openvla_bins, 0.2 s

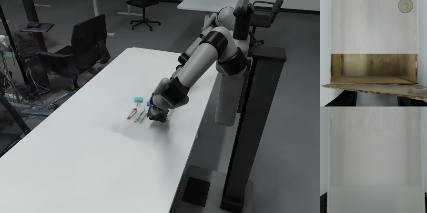R 67 -40 1518, -17 98 14, -94 -20 27, 75. L 2 70 1357, 17 43 89, 94 19 -28, 39. Camera 870, 0 -81 -58

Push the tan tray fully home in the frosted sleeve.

126 131 123 128 128 128 193 128 128 128 128 128 128 112
